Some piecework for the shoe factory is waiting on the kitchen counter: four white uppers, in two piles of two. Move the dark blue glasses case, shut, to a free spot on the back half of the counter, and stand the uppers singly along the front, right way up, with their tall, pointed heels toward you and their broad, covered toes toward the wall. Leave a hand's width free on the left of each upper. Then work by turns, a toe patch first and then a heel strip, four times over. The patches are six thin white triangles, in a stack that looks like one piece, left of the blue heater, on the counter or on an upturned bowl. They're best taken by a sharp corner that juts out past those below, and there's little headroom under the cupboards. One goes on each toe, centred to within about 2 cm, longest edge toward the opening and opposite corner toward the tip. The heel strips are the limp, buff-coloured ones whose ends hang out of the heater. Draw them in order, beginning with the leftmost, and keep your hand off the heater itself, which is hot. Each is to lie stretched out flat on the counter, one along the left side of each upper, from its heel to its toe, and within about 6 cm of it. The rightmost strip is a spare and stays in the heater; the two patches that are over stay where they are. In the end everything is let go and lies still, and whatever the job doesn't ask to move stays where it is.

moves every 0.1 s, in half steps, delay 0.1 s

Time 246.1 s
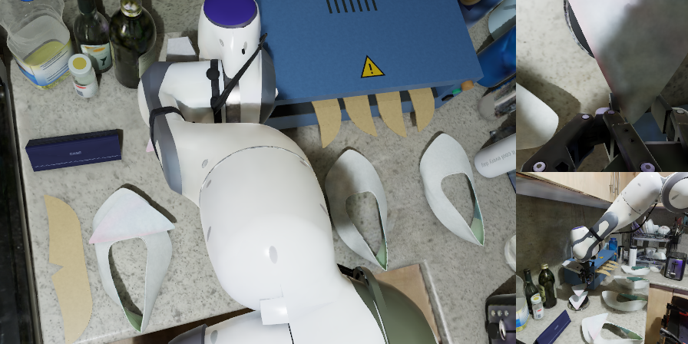C569 R531719350514599499504500600037e527597245

R498504501
R498504501
R497504502
R498502504
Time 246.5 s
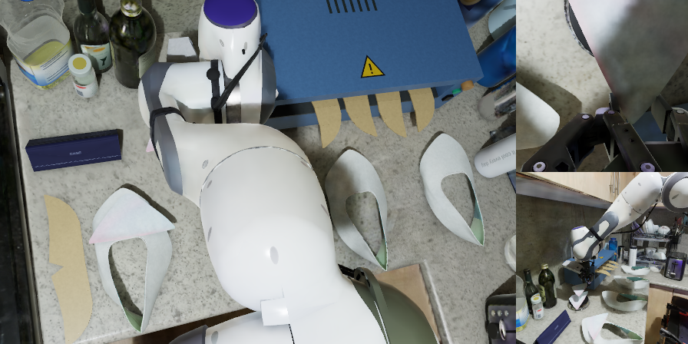C569 R531719350514599499505500600037e527597245

R498502504
R498502504
R498502504
R498502504
R512502479
R525502455500502500490
R538502433502504499490
R546496420503506500490
R551490414504508502490
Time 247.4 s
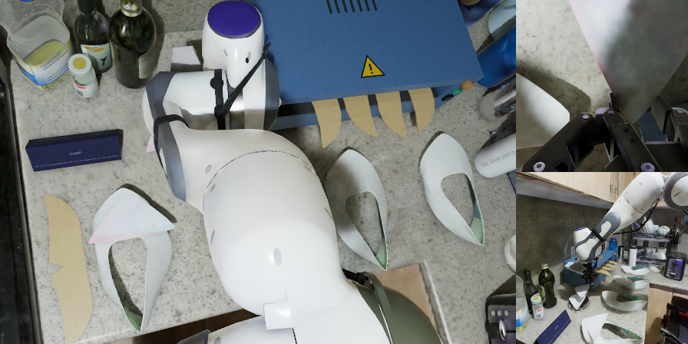C569 R535721344515599498507501600037e528594243

R553486413504508502490
R556486413506508501490
R557486415506510501490
R558488416506510501490
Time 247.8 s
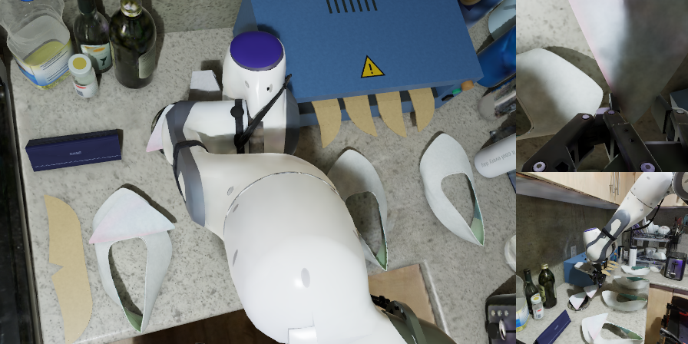C569 R543721332515599497511501599037e530588238

R559488418504510502490
R560488422504510502490
R561488424507510503490
R558490426507510503490
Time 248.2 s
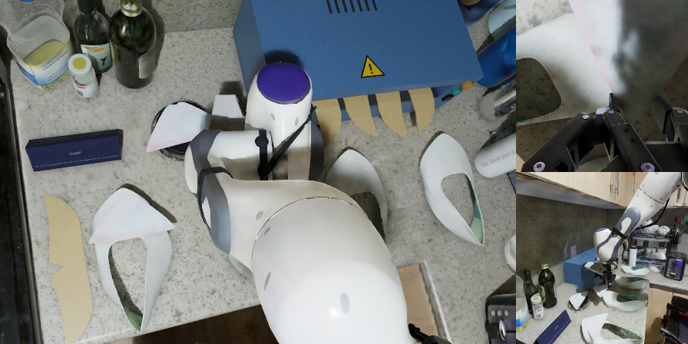C569 R553721321516599496516501599037e534582233

R550490429507510503490
R536490444507506503490
R520504463507504503490
R509514479506502501490
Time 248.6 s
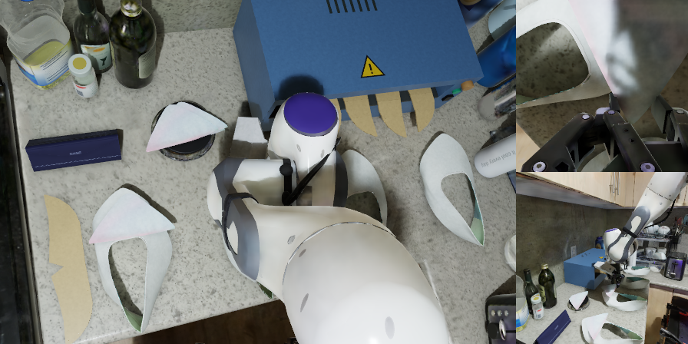C569 R559721312515599496520501598037e537579229

R505524489
R505526497
R505526504
R505522507
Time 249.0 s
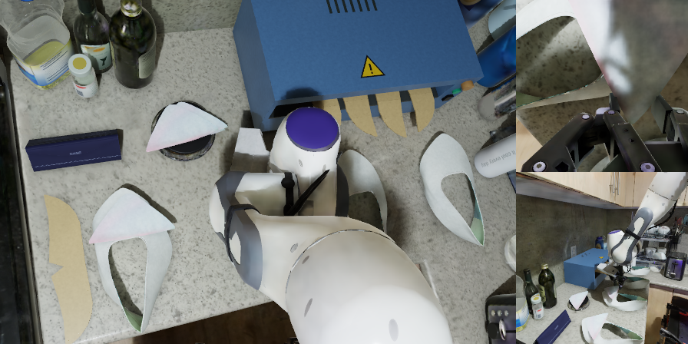C569 R560724310516599496520501598037e537579229

R504522509504502502490
R503524510505502504490
R501526512505504504490
R504524512505502504490
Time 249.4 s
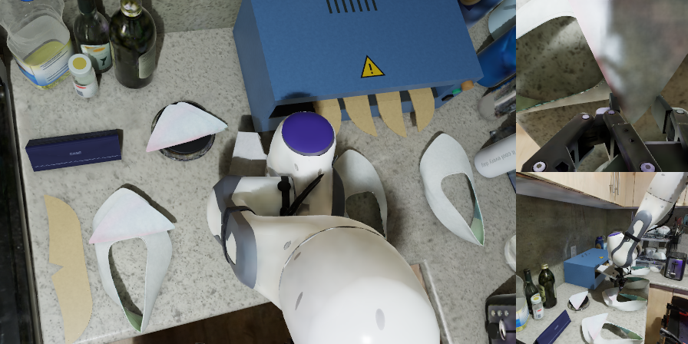C569 R560727309516599496520500598037e536580230

R504518512505502504490
R505512514505502504490
R505508514505502504490
R505506514505500504490
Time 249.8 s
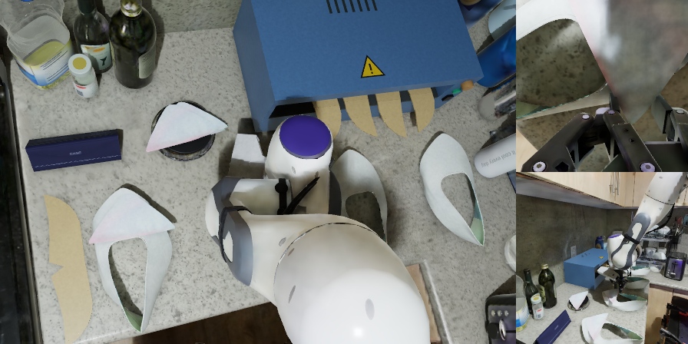C569 R560728309516599496521500598037e536581231

R505506514
R505506511
R503504508
R501502504
